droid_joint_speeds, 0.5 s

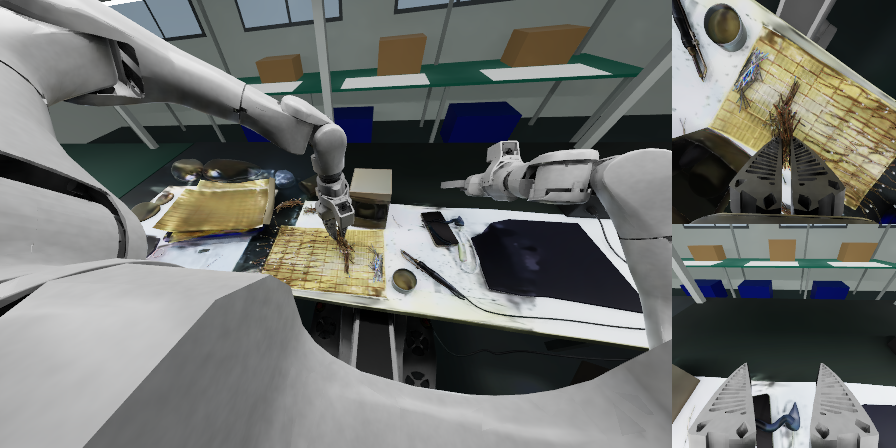R joints -64 -39 2 -126 89 -67 -56, 459 -275 132, 76 1 -65, 2 -100 0, 119. L joints -46 44 134 -124 -9 13 -58, 256 135 62, 1 0 -100, -53 85 0, 12. Base. Head 11 49. Camera -122 37 569, 64 17 -75, 16 -98 -9

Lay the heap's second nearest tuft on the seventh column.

[0.00, 0.00, 0.00, 0.00, 0.00, 0.00, 0.00, 0.00, 0.09, -0.41, -0.15, 0.00, 0.29, -0.50, 0.02, 0.94, 0.000, 0.000, 0.000, 0.00, 0.00]
